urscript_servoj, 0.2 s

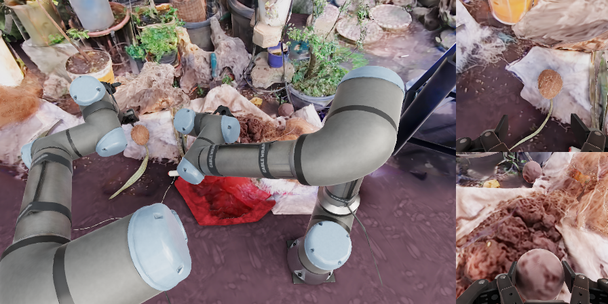R joints -28 -101 -115 -72 58 119, 447 -62 105, 35 -49 -80, -80 -60 2, 66. L joints -65 -68 -131 -48 88 4, 429 341 223, 37 13 -92, 34 -94 0, 87. Camera -176 -25 942, 56 -2 -83, -4 -100 -1
servoj([-0.4965, -1.7597, -2.0072, -1.2557, 1.0078, 2.0770]) # right
rq_move(62) # right
servoj([-1.1306, -1.1797, -2.2880, -0.8436, 1.5360, 0.0756]) # left
rq_move(0) # left

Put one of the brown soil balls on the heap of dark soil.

servoj([-0.4811, -1.7749, -2.0265, -1.2264, 1.0157, 2.0910]) # right
rq_move(178) # right
